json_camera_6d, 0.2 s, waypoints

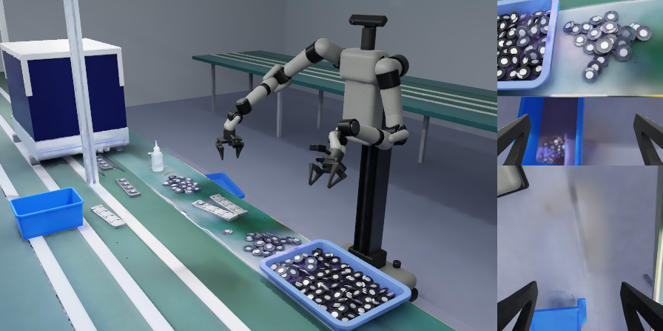R -88 -41 2265, 0 94 34, -93 13 -36, 72. L 250 63 1696, -49 82 -29, -60 -7 80, 89. Base. Camera 825, 0 -94 -34
{"right": {"position": [-0.088, -0.041, 2.265], "rotation": [0.379, 0.309, -0.872, -0.926, 0.131, -0.355], "gripper": 0.072}, "left": {"position": [0.250, 0.063, 1.696], "rotation": [-0.636, -0.563, -0.528, -0.597, -0.073, 0.799], "gripper": 0.089}, "base": [0.000, 0.000, 0.000]}

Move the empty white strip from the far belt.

{"right": {"position": [-0.088, -0.041, 2.265], "rotation": [0.378, 0.308, -0.873, -0.926, 0.131, -0.355], "gripper": 0.074}, "left": {"position": [0.250, 0.063, 1.696], "rotation": [-0.637, -0.562, -0.528, -0.598, -0.072, 0.798], "gripper": 0.089}, "base": [0.010, -0.003, 0.006]}
